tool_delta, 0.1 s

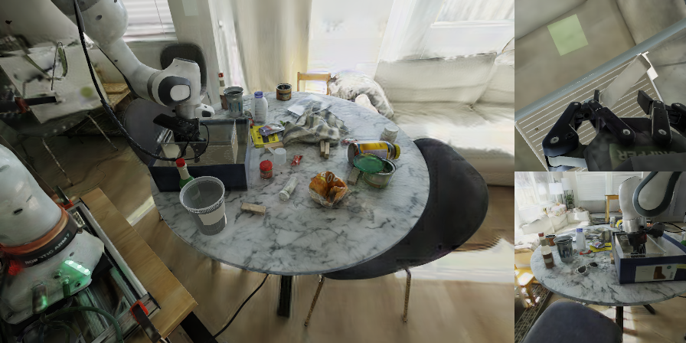R -291 555 698, -17 97 -19, -85 -5 52, 63. Camera 576, -4 68 74, 100 6 0

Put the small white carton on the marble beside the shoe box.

R491507499494494515501
